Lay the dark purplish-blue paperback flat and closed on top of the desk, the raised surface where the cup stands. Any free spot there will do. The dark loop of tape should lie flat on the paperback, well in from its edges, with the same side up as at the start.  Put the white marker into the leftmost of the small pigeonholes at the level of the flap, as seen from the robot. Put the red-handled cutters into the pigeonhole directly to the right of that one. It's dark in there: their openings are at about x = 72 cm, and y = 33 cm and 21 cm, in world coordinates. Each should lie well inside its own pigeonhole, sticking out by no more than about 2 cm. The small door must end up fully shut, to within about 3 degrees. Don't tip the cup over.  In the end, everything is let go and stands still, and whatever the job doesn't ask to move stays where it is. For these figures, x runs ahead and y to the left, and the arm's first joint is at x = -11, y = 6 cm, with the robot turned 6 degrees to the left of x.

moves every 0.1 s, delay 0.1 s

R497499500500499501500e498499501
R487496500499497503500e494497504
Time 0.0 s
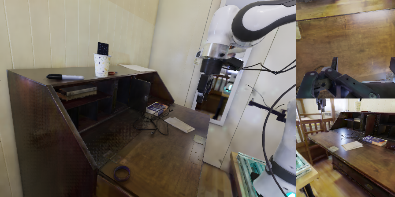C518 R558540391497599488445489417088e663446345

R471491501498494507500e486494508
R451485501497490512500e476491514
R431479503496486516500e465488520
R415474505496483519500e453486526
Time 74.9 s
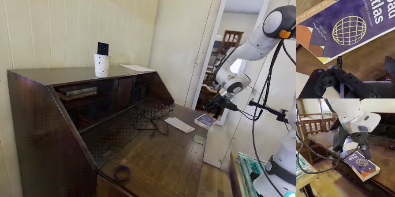C518 R618588500462586534410474464075e624453396

R506489476498523517500
R507489476498523517500
R507489476498523518500
R508490475498521519500
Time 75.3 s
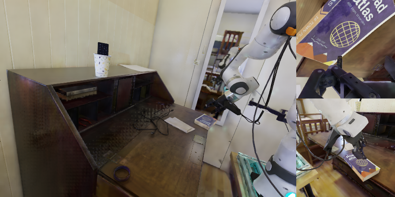C518 R621585497458580542410460485075e627450393

R509492475498519521500
R511496474498516523500
R513499474499514525500
R514502475500512526500
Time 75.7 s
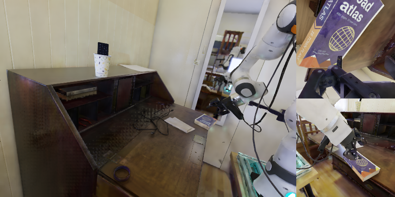C518 R623583493450571549419442501075e631449390

R514503476501511526500
R515506477501510526500
R515509478501509525500
R515512480501509524500
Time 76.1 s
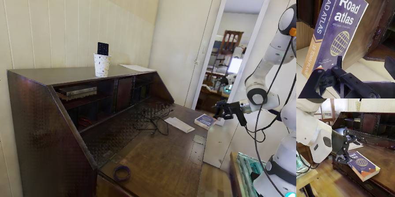C518 R628582488437555555439421508075e636449392

R514514481501509524500
R513514482501509523500
R512514484501508520500
R511513487500508517500
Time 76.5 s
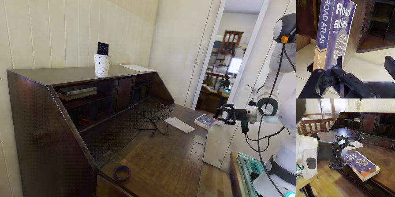C518 R632583484429536561462408511075e640454400

R507510491500506511500
R505508492500505509500
R504506493500505509500
R506506493500505511500
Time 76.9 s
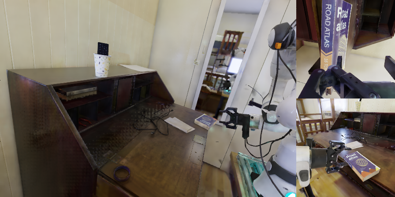C518 R634585481428527564475404512075e643459407

R508508492499506512500
R507509493499506510500
R504509496498504507500
R501507499498503504500
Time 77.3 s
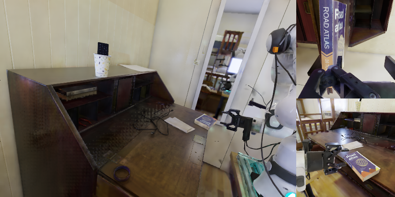C518 R636585479428519566485402511075e646462410

R499505501498502502500
R499504502499502502500
R500503502499502502500
R500504501
